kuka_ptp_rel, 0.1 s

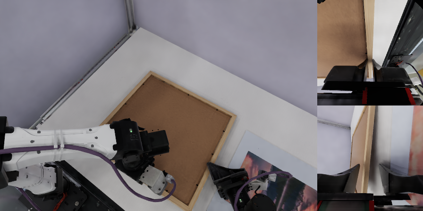R joints 16 105 27 54 -25 59, 342 -96 42, 66 65 -38, -2 -48 -87, 66. L joints -42 92 65 -66 10 46, 179 143 80, -15 -11 -98, -99 -3 16, 15. Camera 137 -6 756, 37 26 -89, 57 -82 0

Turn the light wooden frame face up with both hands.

R: PTP_REL {A1 0.12, A2 -0.24, A3 -0.03, A4 -0.30, A5 0.34, A6 0.13}
R: GRIP(66.7)
L: GRIP(0.0)
